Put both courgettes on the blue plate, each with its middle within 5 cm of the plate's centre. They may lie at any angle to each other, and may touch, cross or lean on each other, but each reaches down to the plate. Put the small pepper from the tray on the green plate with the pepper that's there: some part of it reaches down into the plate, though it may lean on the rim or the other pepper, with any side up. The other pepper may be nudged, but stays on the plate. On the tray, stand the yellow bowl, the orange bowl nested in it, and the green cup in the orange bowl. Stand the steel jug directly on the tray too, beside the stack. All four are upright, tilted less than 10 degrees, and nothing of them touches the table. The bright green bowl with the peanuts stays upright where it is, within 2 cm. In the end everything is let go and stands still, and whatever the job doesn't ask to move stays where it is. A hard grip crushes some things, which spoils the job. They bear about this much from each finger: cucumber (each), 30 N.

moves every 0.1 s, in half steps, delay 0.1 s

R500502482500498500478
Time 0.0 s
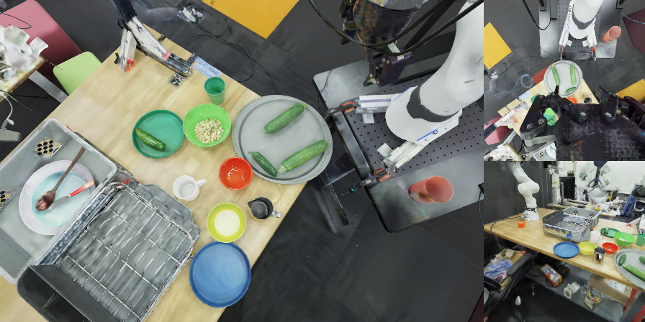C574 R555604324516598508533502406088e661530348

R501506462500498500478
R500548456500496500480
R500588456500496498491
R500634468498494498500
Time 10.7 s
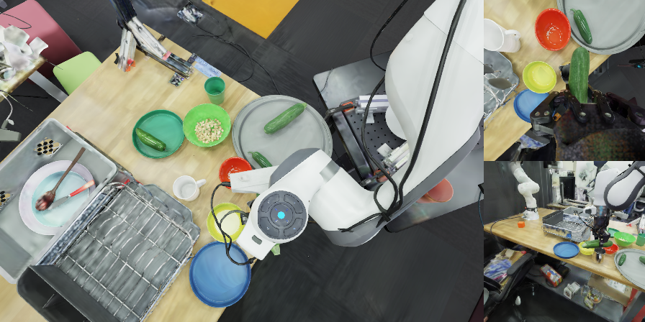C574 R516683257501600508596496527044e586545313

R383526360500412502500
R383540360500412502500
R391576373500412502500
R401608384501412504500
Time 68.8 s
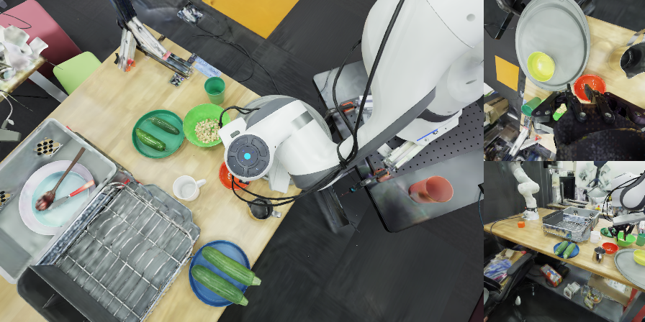C574 R507683300505596527476527407039e588542318

R415542368501480496500
R434554406501486496500
R450564440501492496500
R468558468
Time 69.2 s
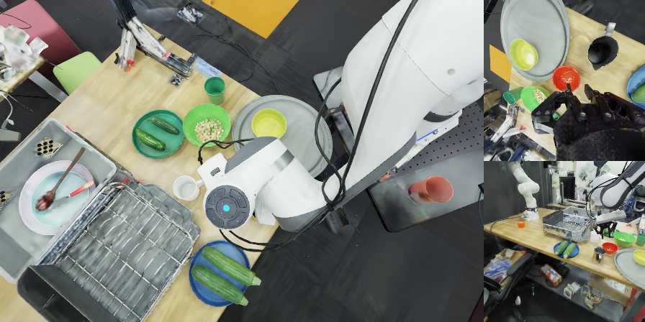C574 R497685281503596528485528405039e581550311

R480546484
R487532490
R491524491
R493520491
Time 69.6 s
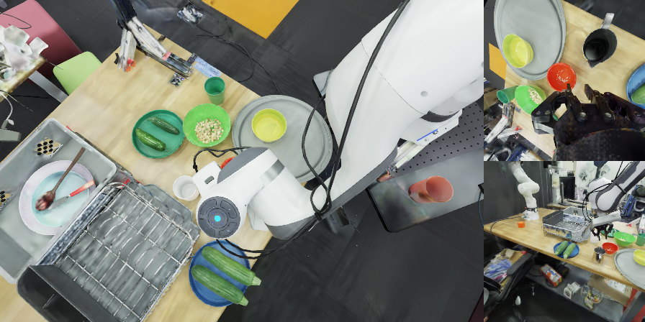C574 R495688280504596528485529405039e578554309

R495520493
R495520495
R496516497
R498510496
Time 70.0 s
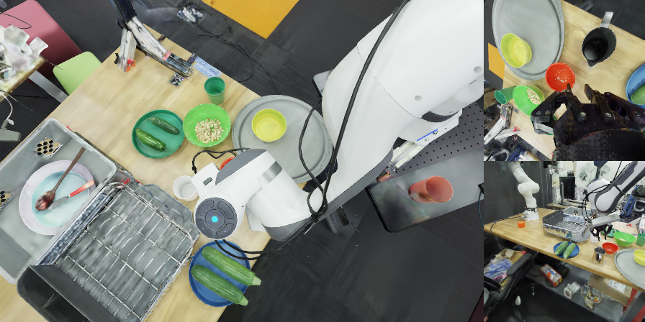C574 R495690280505596528486528405039e577555308

R498504496
hold
R500496500
R500496502
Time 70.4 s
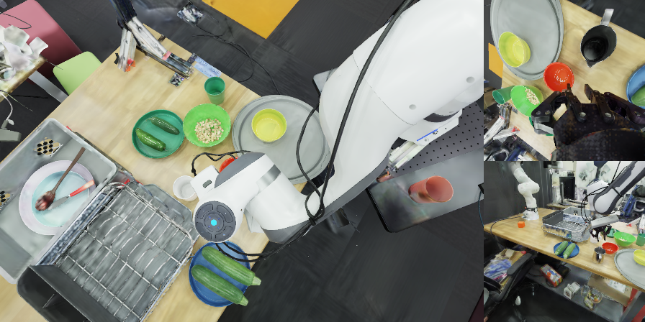C574 R494691279505596528486529405039e577557307

R502496502
R502498502
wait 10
R505514505
R505532511
R505558520
R501578524
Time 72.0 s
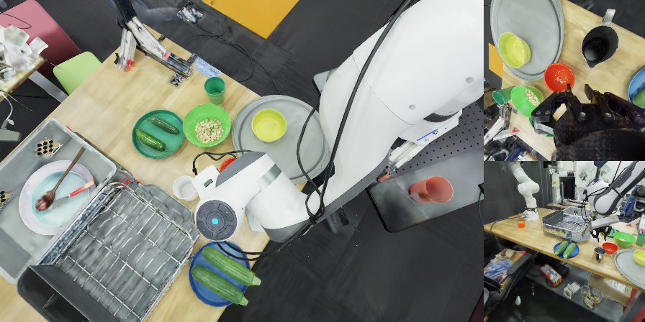C574 R496693280505596528486529405039e576557307

R497584523
R492580519
R489558511
R488536503
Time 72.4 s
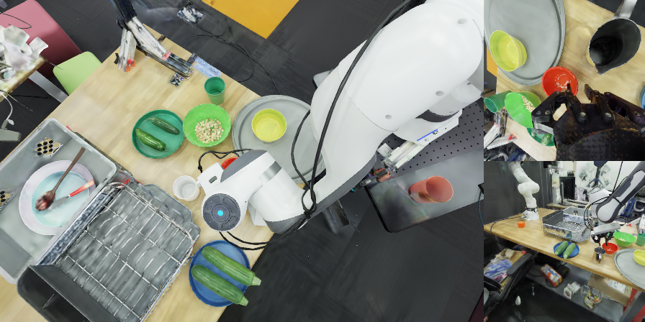C574 R497703284506596528486528405039e574560306

R486520500
R486512498
R486510498
R486510498
R486512500
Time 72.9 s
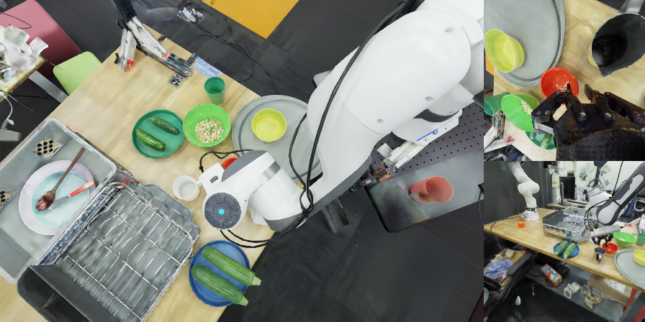C574 R497704284506596527486528405039e574561306

R488510500
R490510501
R492506501
R496502501
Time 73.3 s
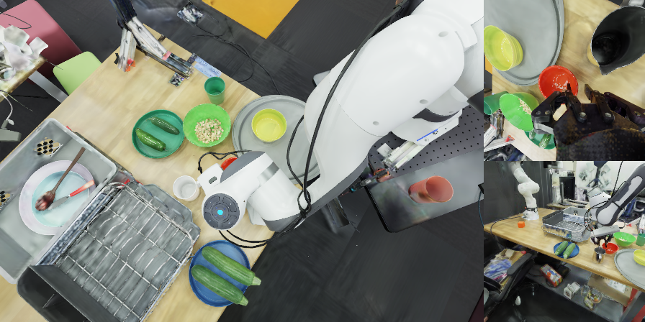C574 R496705284505596528486528405039e573562306

hold
hold
hold
hold
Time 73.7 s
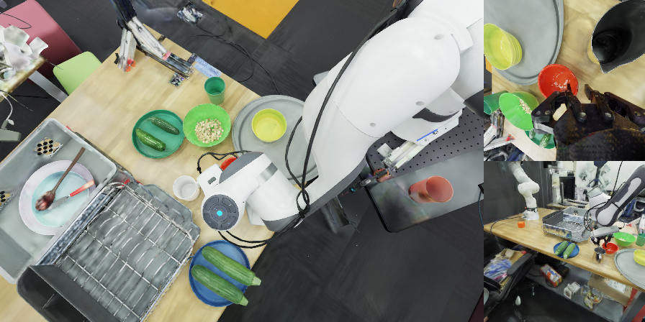C574 R495706284504596528486528405039e573563306

R504498499
R504498499
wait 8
R502498502500500500462
R502498502500500500462
R502498502500500500465
R502498502500500500475
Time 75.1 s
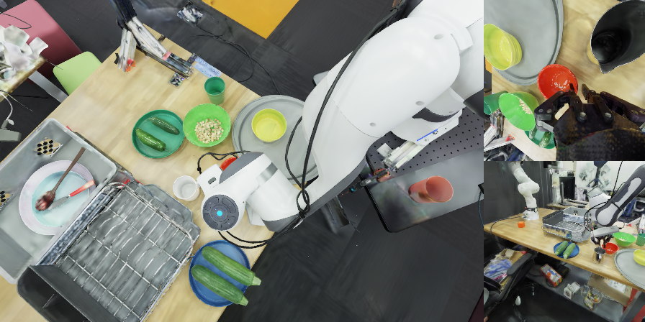C574 R495706284505596528486528405016e573563306

R502498502500500500485
R502496500500500500494
R502482500500500500494
R502466500500500500494
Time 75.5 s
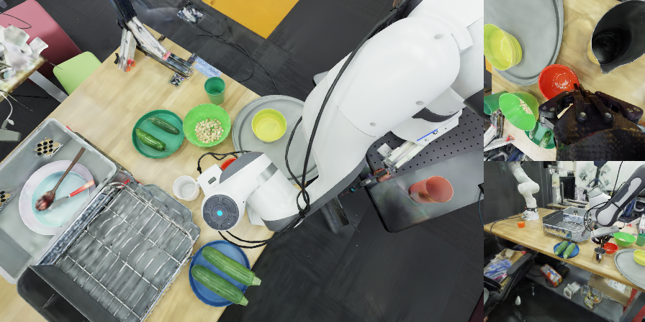C574 R495705284505596528486528405006e573562306

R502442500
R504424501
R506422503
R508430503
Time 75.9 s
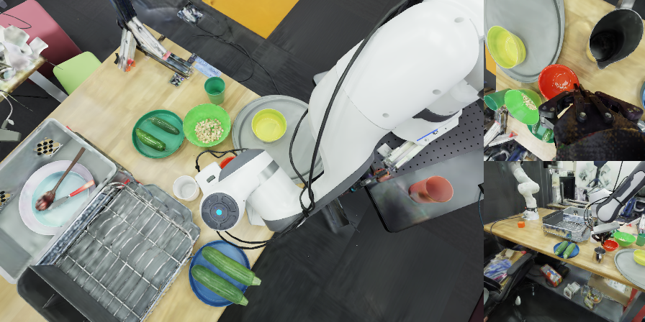C574 R494697283503596528485528405006e575559307

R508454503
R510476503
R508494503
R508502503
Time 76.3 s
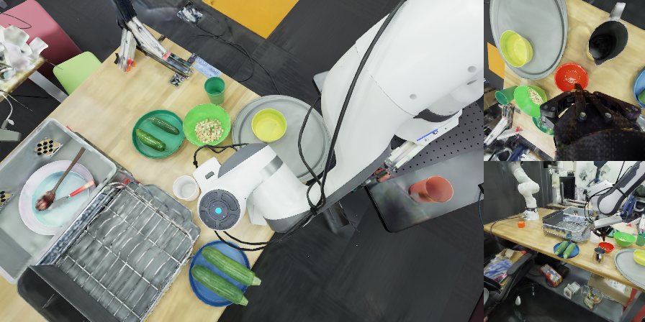C574 R495691284503596528484528405000e578555309

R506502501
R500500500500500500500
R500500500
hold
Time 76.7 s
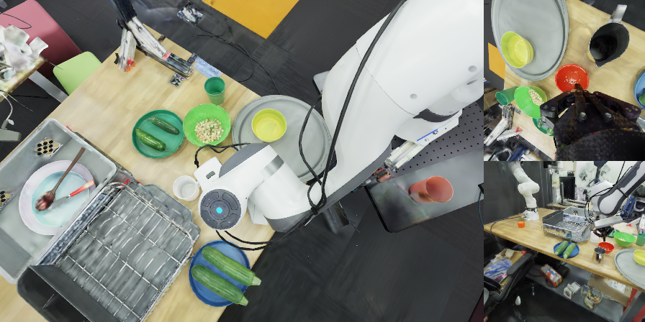C574 R495692284503596528485528405000e578555309

hold
R496500486500500500538
R493500475500500500538
R489500457500500498535
R485500441500500498526
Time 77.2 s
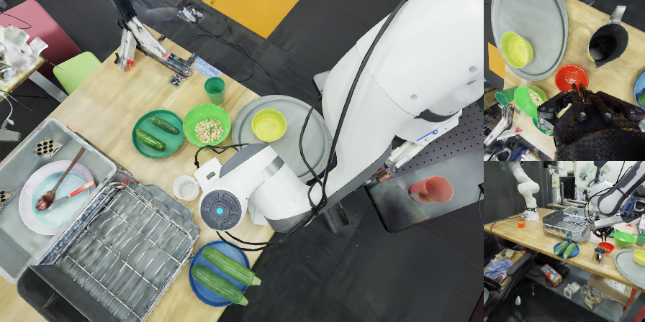C574 R495691282503596528485528405022e578555308

R482504438500500498516
R480512440500502498507
R485518458
R486520471
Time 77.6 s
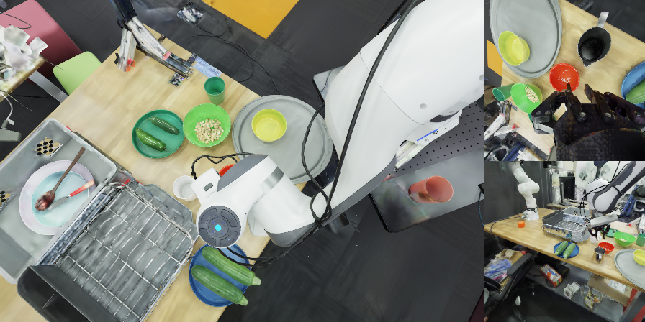C574 R494689276503596528487528405039e578556307

R488518483500506498500
R490516487500506498500
R490514487500506498500
R492514487
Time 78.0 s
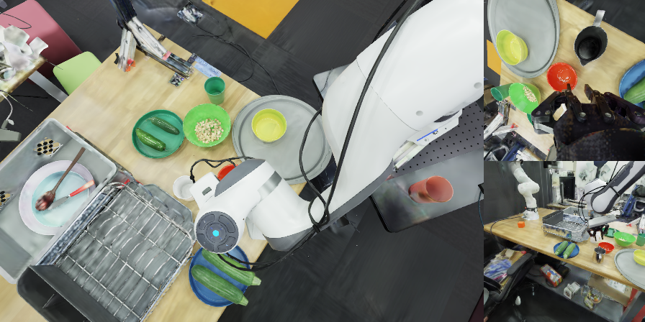C574 R494690275503596528487528405039e577558305

R493514489
R495510491
R497506494
hold
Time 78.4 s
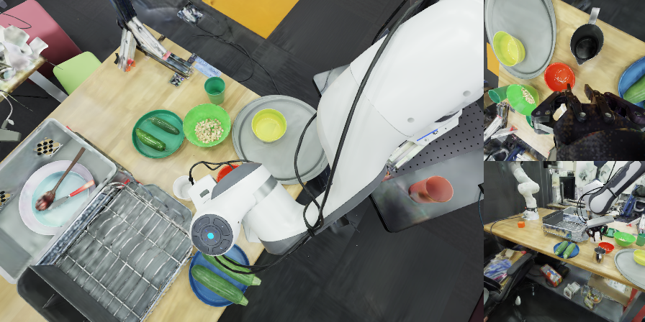C574 R493692273504596528485528405039e576559305

hold
R501496504
R501496504
R502496504
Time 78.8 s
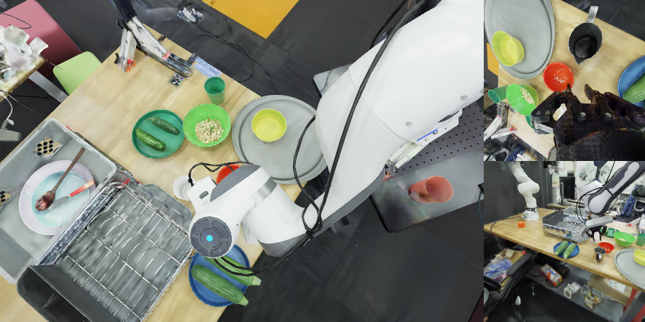C574 R492692273504596528485528405039e576560304

R502496502
R502496502
R502498502
R502498502
R502498502
R502498502
R502498502
R504498501
R504498501
R504498501
R504498501
R505514505
R503532512
R502558518
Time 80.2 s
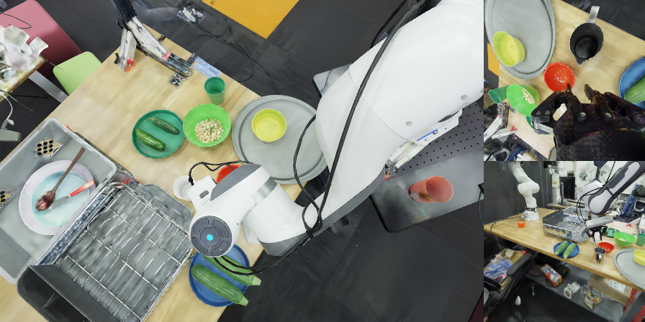C574 R493692274505596529485529405039e576560304

R499580520
R494586517
R492582513
R489560505
